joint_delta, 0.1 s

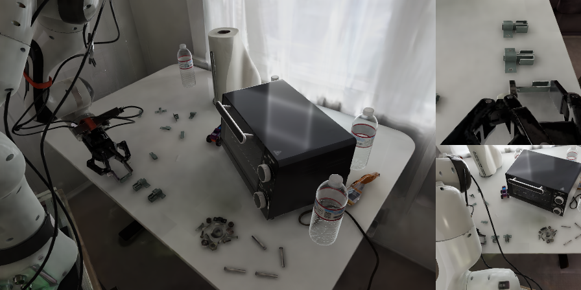R joints 27 41 36 -131 -55 98 3, 234 214 23, 23 -79 -57, -96 -29 2, 45. Camera 190 -541 647, 35 70 -62, 86 -51 -9

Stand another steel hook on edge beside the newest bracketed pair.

R512512494522492496503460
